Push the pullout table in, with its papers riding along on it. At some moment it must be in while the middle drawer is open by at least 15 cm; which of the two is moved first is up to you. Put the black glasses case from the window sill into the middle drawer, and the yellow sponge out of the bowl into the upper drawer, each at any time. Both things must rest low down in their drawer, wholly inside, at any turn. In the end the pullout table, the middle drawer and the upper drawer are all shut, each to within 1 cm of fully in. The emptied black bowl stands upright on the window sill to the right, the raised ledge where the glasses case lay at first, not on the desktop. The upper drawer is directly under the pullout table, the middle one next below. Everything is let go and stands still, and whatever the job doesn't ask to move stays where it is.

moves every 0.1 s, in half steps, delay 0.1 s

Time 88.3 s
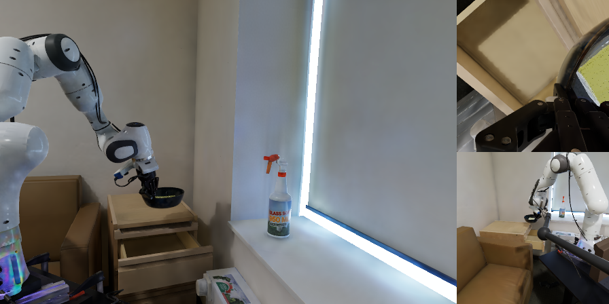C506 R425591575512594531527466590006e365459484

R560480436501506508494
R558482432501506508494
R553482430501506508494
R551482429501506508494
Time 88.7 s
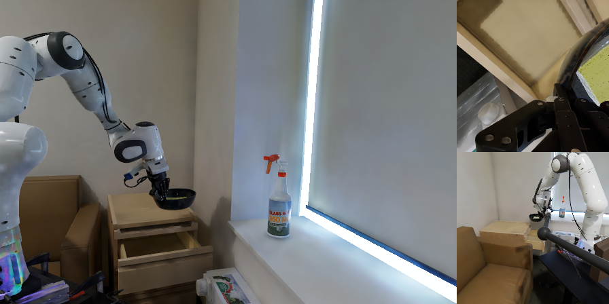C506 R438590567515594530532467588006e369458483

R549482427501506508494
R547482425503506508494
R544482424503506508494
R542484420503504508494
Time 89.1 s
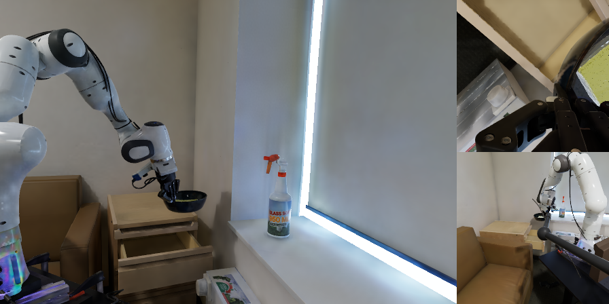C506 R449590558517594529538467586006e373457481

R538484418503504508494
R533484415503506508494
R531482415503506508494
R527482414505506507494
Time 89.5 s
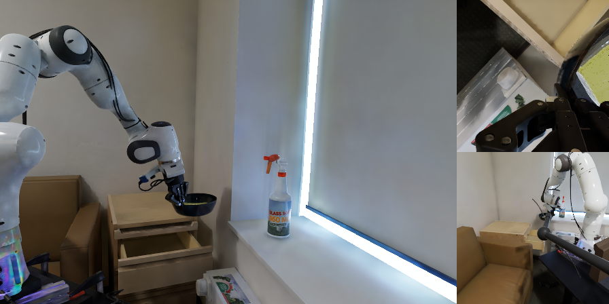C506 R459590547518595527543468584006e377456479

R525482414505506507494
R521484411505506507494
R520484409505506507494
R516484409505504507494
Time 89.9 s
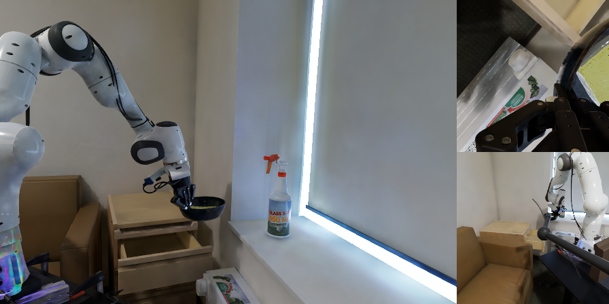C506 R467589534520595525548468582006e380454476

R516484409505504507494
R517484413507506507494
R517484415507506507494
R522484418507506507494
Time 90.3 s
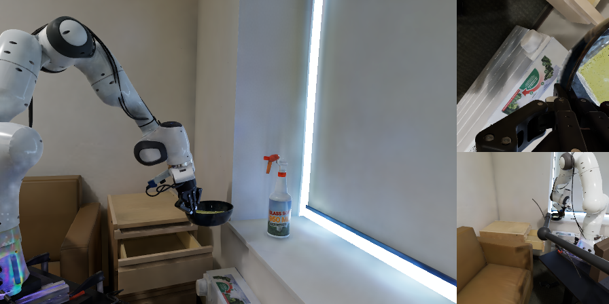C506 R474589521521595524553469579006e383452472

R526486420507506507494
R530486423507506505494
R535488427507506505494
R539488430507506505494
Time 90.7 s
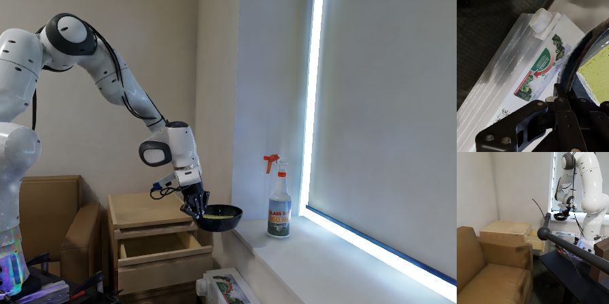C506 R481589508521595522558469576006e387452470

R544490436507506505494
R553492441509506505494
R562494448508506503494
R570498452506506503494
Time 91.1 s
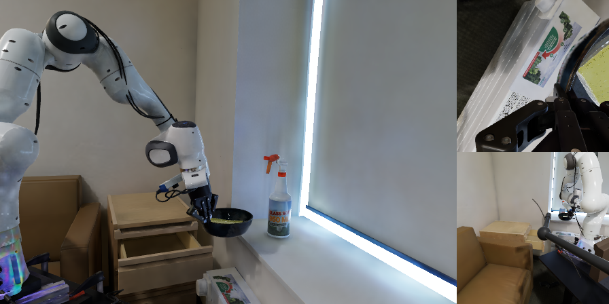C506 R489588497522595522562469572006e390452468

R577502454504506501494
R581506459504506501494
R584508463502506502494
R586510466502506502494
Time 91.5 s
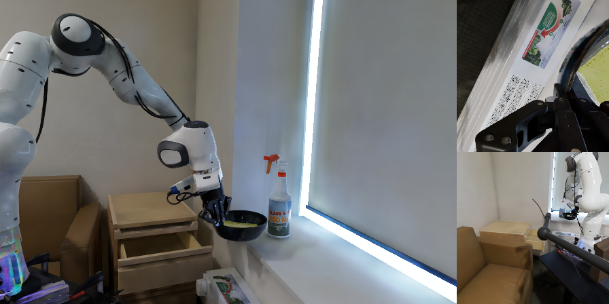C506 R500588489523595521567469568006e396454468

R591510468502508502494
R591510470504508501494
R593510470504510503494
R593510472504510503494
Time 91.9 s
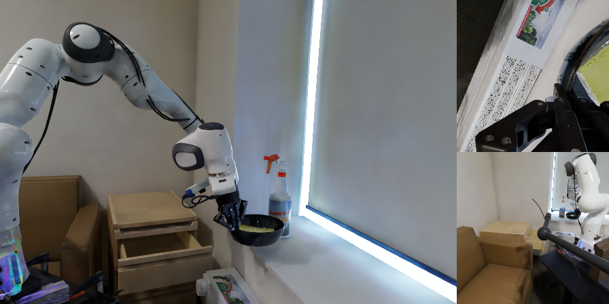C506 R512589482524595520569469565006e403460470

R595510471504510503494
R595510471504510501494
R595510471502510502494
R595510471503512504494
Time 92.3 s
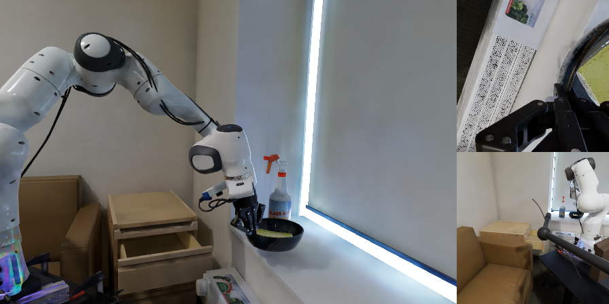C506 R525590477525595518573469561006e410467471

R593510472503512504494
R568510481503508504494
R560520484503506504494
R549526488
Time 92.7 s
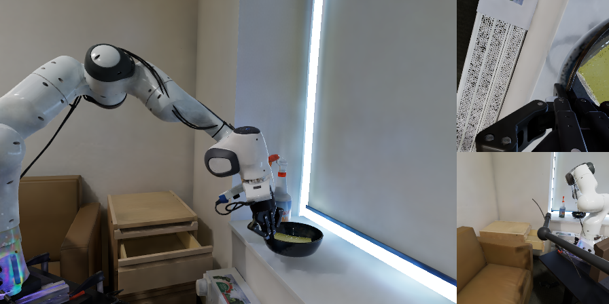C506 R537591472526595517576469557006e417474471

R545528490503504504494
R532532496
R521534503
R511532509506500503494
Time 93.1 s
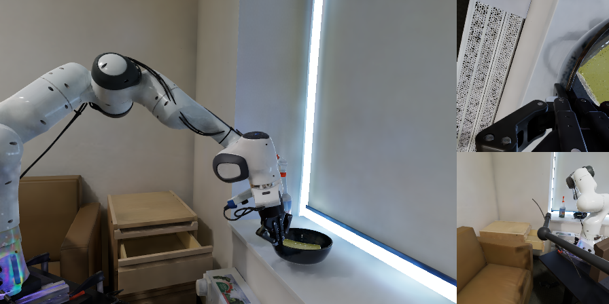C506 R543595469526595515578470556006e421480471

R506528511508500503494
R506520511508500501494
R505516509508500501494
R505516509506498501494
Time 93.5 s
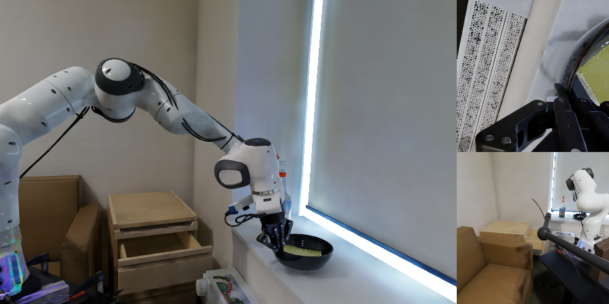C506 R543599469525596515578471555006e423483471

R507518507506498499494
R505518507506498499494
R503518506506498499494
R503516504
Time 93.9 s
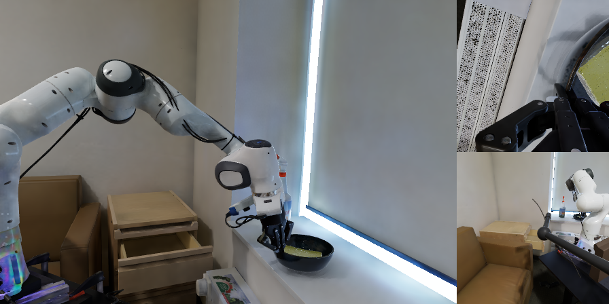C506 R544600469525596515578470555006e423484471

R501516504504498501534
R501516504504496501534
R501516504504496501532
R496520501504496501522
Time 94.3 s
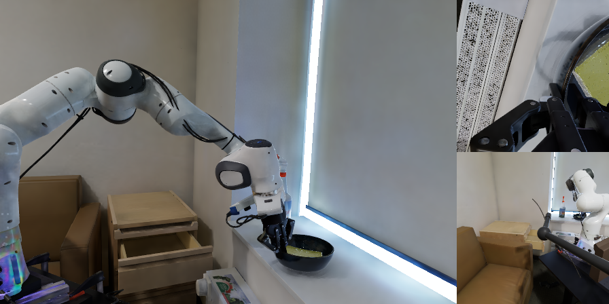C506 R544599470526595516578469554022e423484471

R494520497502498502513
R494514499
R496506501
R496500503
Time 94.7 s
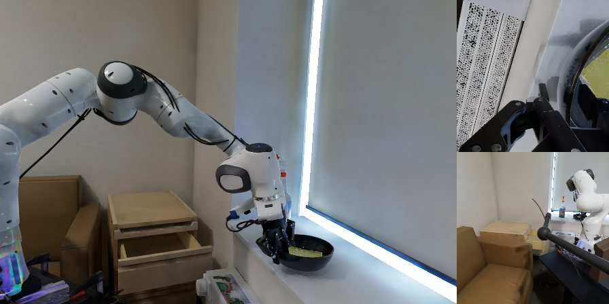C506 R544602470525595518578469555040e425485470

R498498502
hold
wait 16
R491468495
R483436490498498500500
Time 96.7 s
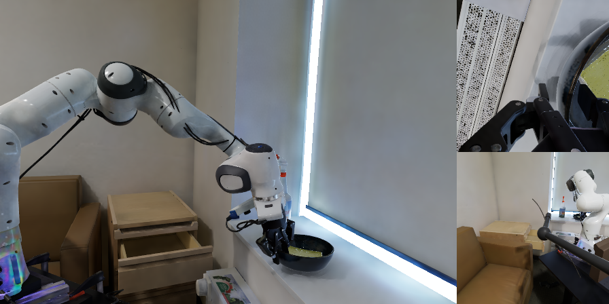C506 R544602470525595518578469555040e424484470

R488420502490484501540
R492414517484472502540
R502434530476462503540
R513456535474456501538
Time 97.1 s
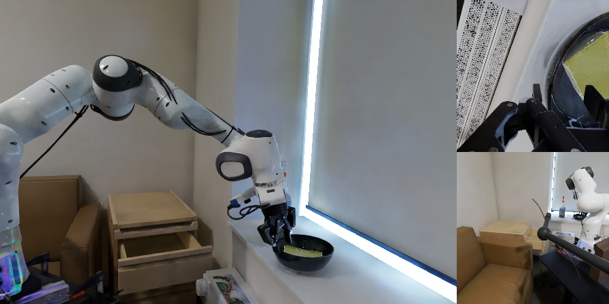C506 R545591470526595515573471562057e421481472

R525476537470454502528
R533486536468454502519
R543492533466454500510
R546496528467456498500
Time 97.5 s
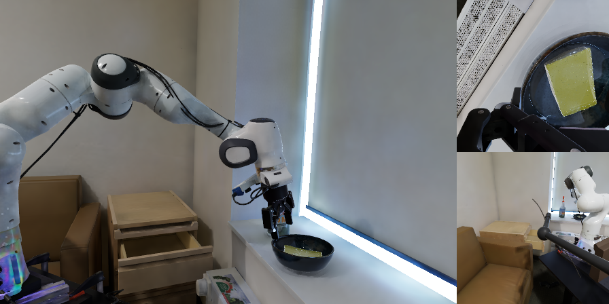C506 R546585477524597509557479580089e420480473

R541504519474466499500
R536506515476472499500
R534506512476474501500
R532504510478476501500
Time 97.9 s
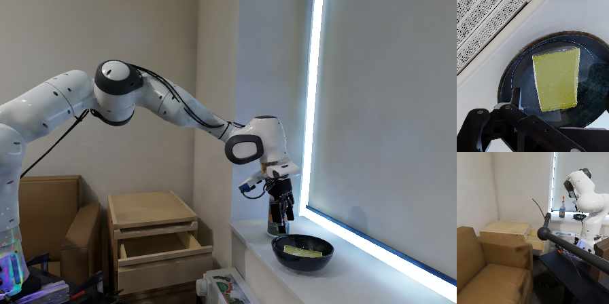C506 R550583481524597503542487590090e421485475

R530502510480478501500
R525504505484484500500
R525504503484484500500
R523506503484484502500
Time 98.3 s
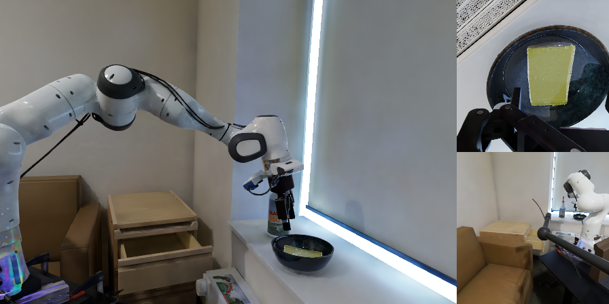C506 R553582484525597499533493594090e422487476

R523504505484484502500
R521506503486488502500
R520508499488492502500
R517508494490494501500
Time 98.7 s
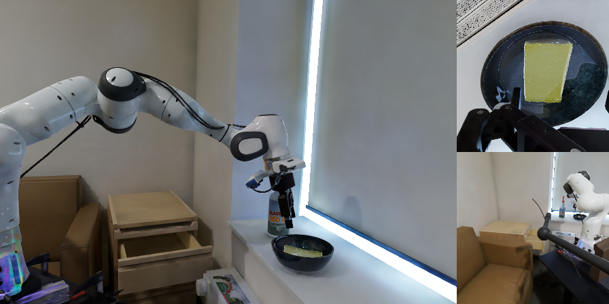C506 R554582486525597496527496596090e422489476

R515510492492496501500
R513508490492496501500
R513508490494498501500
R511506494
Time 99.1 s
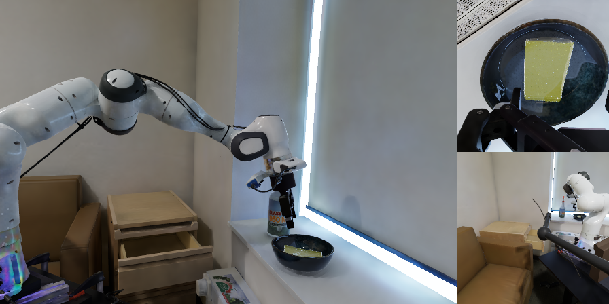C506 R555582485525597495526498597090e423490476

R510504497
R506502501
hold
R499500504
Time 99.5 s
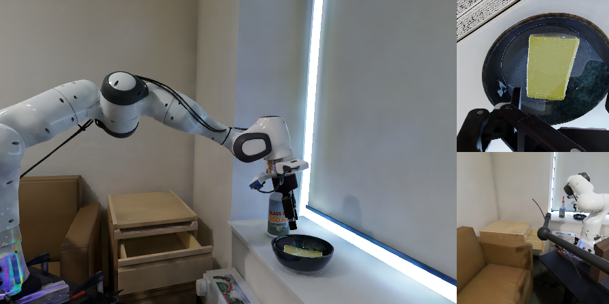C506 R556583484525597493525500597090e424492476

R497500504
R496500503
R496500503
R496500503
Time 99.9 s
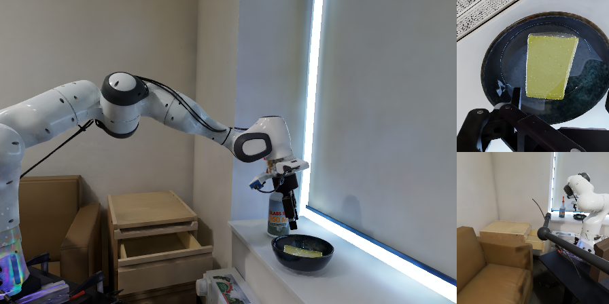C506 R556583484525597493525500597090e424492476

R496500503
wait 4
R505520493
R512542486500504500500
R520564481
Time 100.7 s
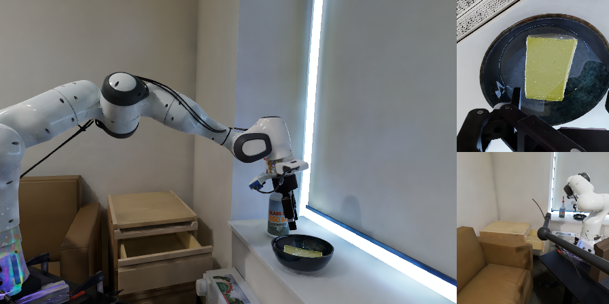C506 R556584485525597493526500597090e425493475

R529578476500506500500
R536584481
R541586489
R542580497501502494500
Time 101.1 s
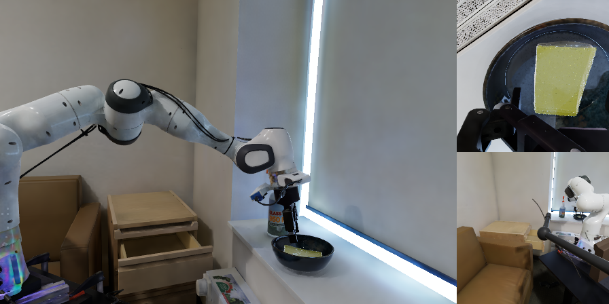C506 R557594481522597492529502596090e428498474

R541572503501500494500
R537562507503500494500
R533552508503498494500
R529536508503498494500
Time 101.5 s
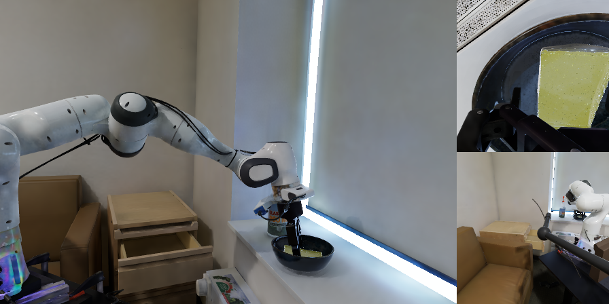C506 R560603479522597491529503596090e431507472

R523522509503498494500
R519512510505500495460
R517508510505500495460
R515508508505500495460
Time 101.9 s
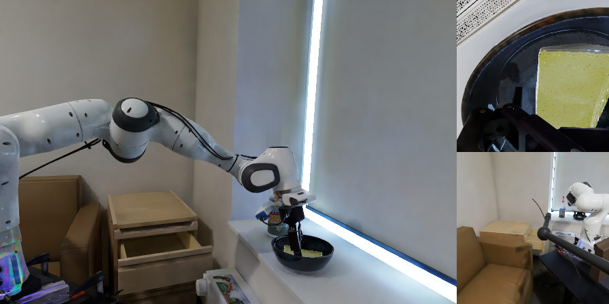C506 R561606480523597490529503596082e432510470

R513508506503500496460
R511510505501498496460
R508508503502498498460
R506508501500498498460
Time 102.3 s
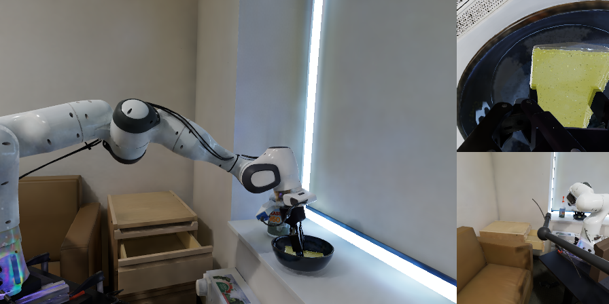C506 R562606480524597492530500595060e433511470

R504506499500498500460
R502504498
R500504498
R500504498
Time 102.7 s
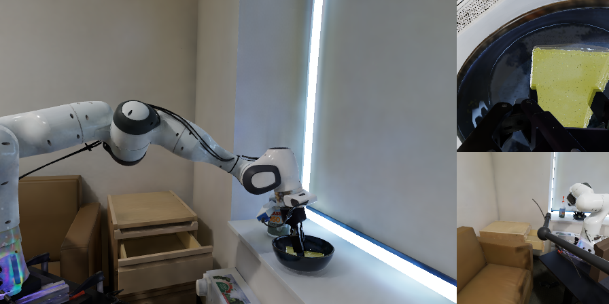C506 R563607481524597493530500595060e433512470

R500504498
R496476499
R492448499
R472410502
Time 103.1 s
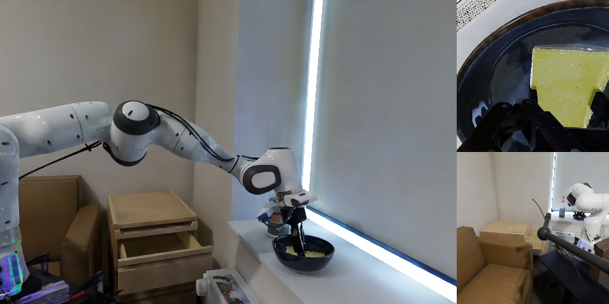C506 R563606481525597493529500596060e433511470

R450376507
R425368512
R405376514503502508490
R408416508503502510490
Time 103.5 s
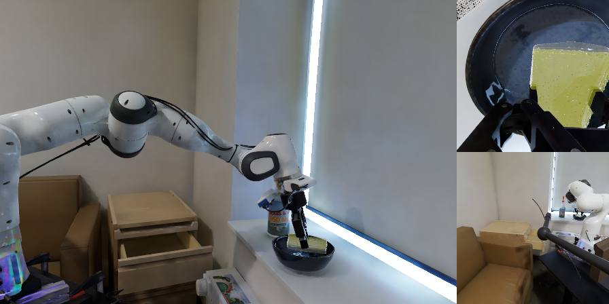C506 R564593482529595491528500596060e430505473

R419454499504504512490
R434480489502504512490
R448492485501502510490
R456492486501502508490
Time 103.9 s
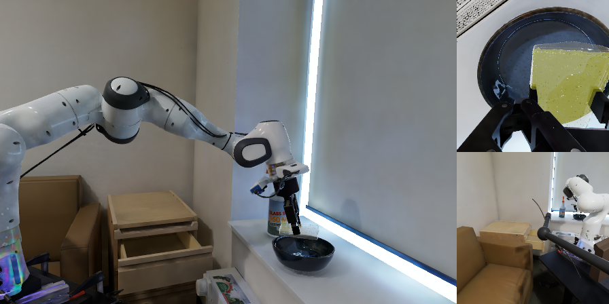C506 R558586484528596492528500596060e424496477

R461486491501502508490
R465484493501502506490
R470488488501502506490
R475498481501504506490
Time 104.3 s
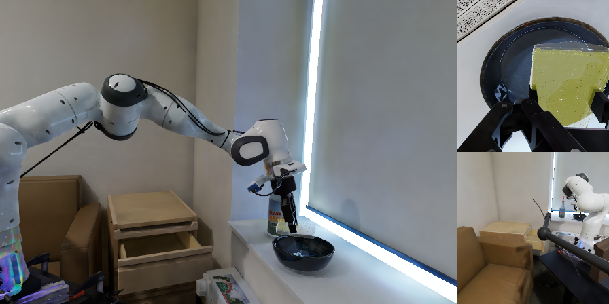C506 R555584485527596493528499596060e423493478

R485506478499504504490
R494508483
R501508492
R504504499
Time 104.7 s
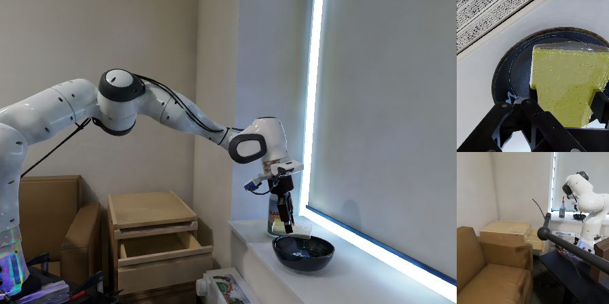C506 R552584482524597493529500596060e421490478

R507502505
R507502505
R507502505
R506502503
R508502503
R508502501
R508502501
R508502501
R506502501
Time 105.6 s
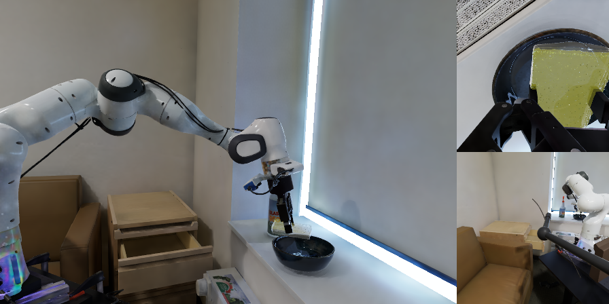C506 R552584483524597492529500596060e421491478

R506504499
R506504497
R506502497
R504500497
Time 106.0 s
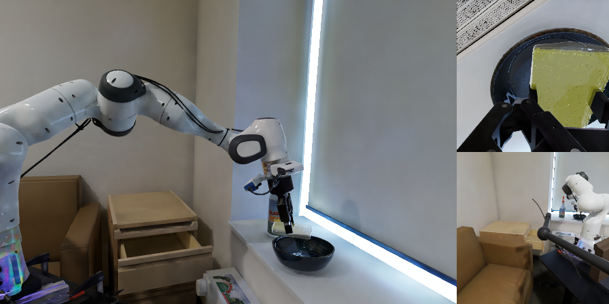C506 R553585483525597492529500596060e421491478

hold
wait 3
R478504517500496502490
R456510536502492502490
R434512553502488502490
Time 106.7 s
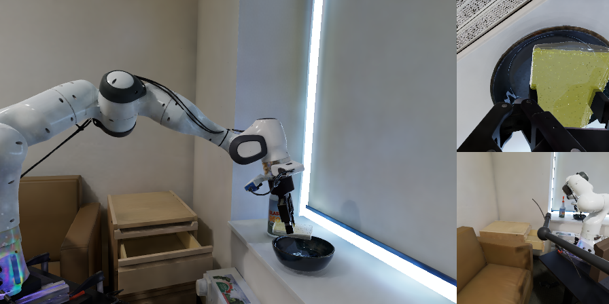C506 R553585483525597492529500596060e421491479

R417514561502486500490
R405512563502484500490
R399508560504484501490
R396506554506484501490
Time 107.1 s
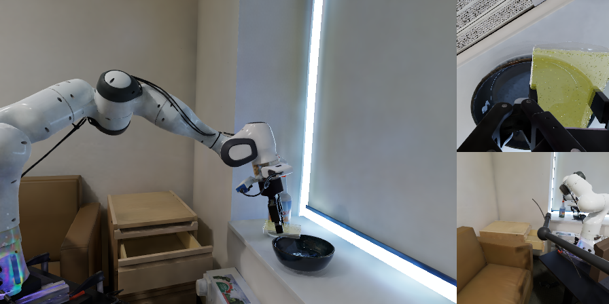C506 R545588493525596492524502597060e416490483

R398504550506484501490
R397504548506484501490
R395506548508484501490
R395508548508484501490
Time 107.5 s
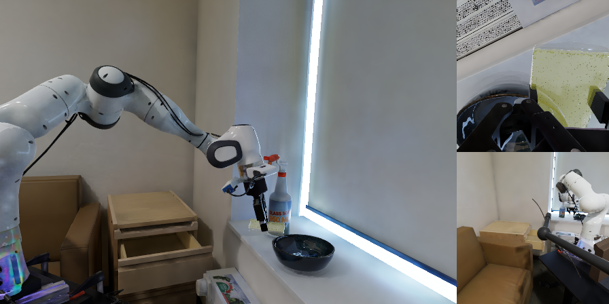C506 R534591502526596494517502599060e408486488

R397508548508484503490
R397508546506484503490
R399508548506484501490
R401510547506486501490
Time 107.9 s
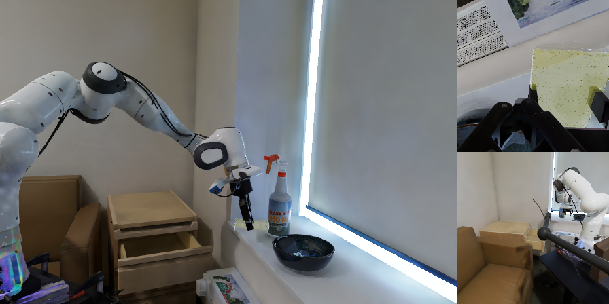C506 R522593512526597496510501599060e400483492

R401512545506486501490
R403512543506484501490
R403512543506484501490
R404512541506484501490
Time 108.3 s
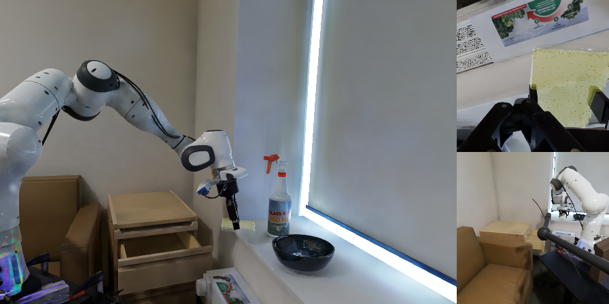C506 R511597521526597499504500600059e393481494

R404512541506486501490
R406512541506486501490
R406512541506486501490
R408514540506484501490
